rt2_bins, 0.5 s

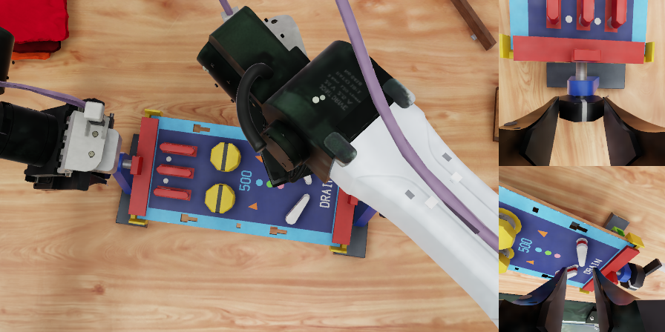R 305 -55 165, 29 -2 -96, 34 -93 12, 28. L 316 183 110, -4 -70 -71, -99 13 -7, 46. Camera 148 -1 755, 24 0 -97, 0 -100 0

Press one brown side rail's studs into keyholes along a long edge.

0 128 128 127 127 129 127 173 128 128 128 128 135 128 254
